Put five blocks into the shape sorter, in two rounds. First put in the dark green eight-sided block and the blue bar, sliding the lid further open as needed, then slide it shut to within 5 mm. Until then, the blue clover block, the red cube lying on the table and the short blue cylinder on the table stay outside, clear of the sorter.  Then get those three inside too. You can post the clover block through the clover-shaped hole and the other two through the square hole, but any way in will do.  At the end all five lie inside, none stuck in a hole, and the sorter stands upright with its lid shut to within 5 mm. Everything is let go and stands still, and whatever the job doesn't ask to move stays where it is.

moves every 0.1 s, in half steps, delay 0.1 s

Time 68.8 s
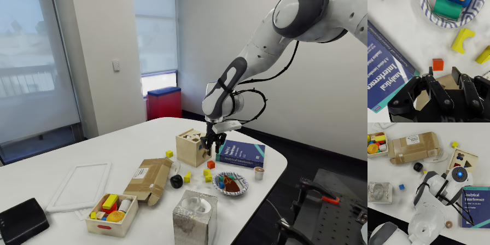C521 R530630472499600498411498455044e579490396

R490510520
R495506513
R500500508
R505496505
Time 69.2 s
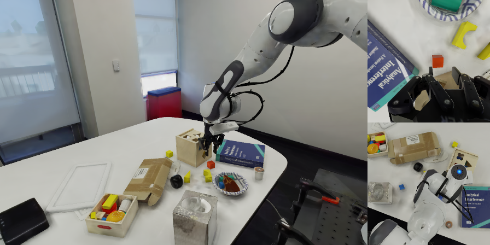C521 R528632475500600500410499456044e577492397

R506494501
R505496497
R503496494
R503496493
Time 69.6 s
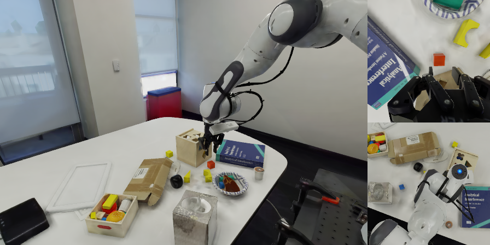C521 R528632476500600500410500456044e577493397

R503496494
R501496494
R501496496
R501496496
R501496496
R502506492500498500507
R503516486500496500507
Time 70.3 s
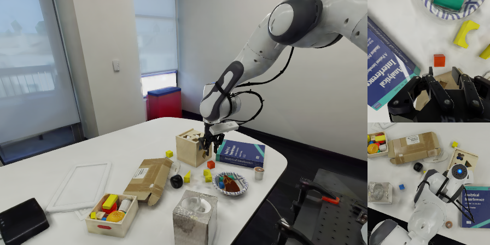C521 R529632476500600500410500456045e577493397

R503536486500496500506
R500556488
R497568493
R494576499
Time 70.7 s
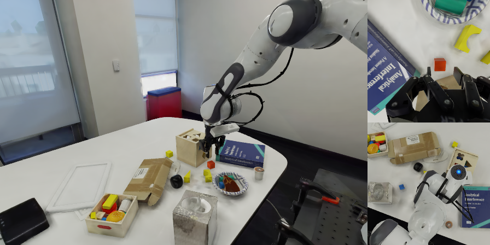C521 R530635473502600498411501455052e577494397

R493570505
R492560511
R493542515506500503500
R493528517506500503500
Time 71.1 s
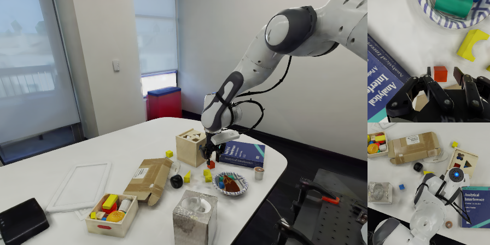C521 R530643471502600497411500455052e576499399

R492518519506500503500
R492514519506500503500
R493514517506500503500
R493514515
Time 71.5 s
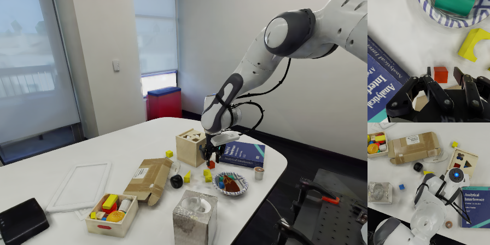C521 R530644471501600498411500455052e576500399

R495514513
R498512510
R499508506
hold
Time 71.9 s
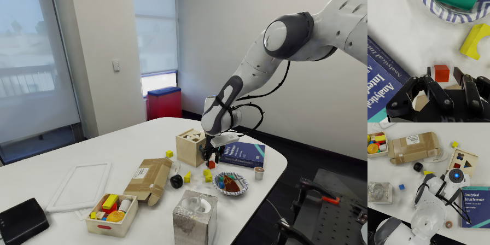C521 R529646473500600499411500455052e576502399

hold
R498496500
R498496498
R501496496
